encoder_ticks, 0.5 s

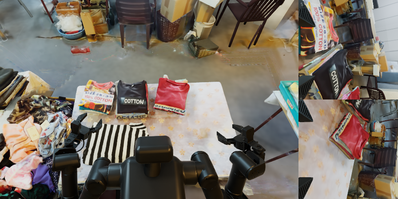R joints 26 -20 -77 -155 0 75 96, 263 -447 253, 76 31 -58, 37 -93 -1, 108. L joints 31 26 52 -151 34 53 -36, 391 341 224, 87 -32 -38, -39 -91 -12, 97. Camera -132 26 1276, 52 -3 -86, -5 -100 1
2340,1820,1177,289,2044,2902,3136,108,2403,2349,2637,334,2437,2646,1644,97

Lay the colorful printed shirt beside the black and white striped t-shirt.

2340,1820,1177,289,2044,2902,3136,108,2406,2701,2571,501,2343,2595,1532,72
